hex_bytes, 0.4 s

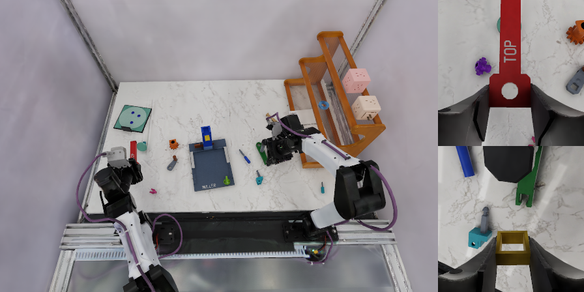R 206 886 437, -35 90 24, 90 26 35, 31. L -343 839 394, -9 39 92, 99 -7 13, 41. Camera 953, -1 87 50, 100 1 0

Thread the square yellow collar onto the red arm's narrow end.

8966338479158D1916FFF7C5A207186757D4818FFF
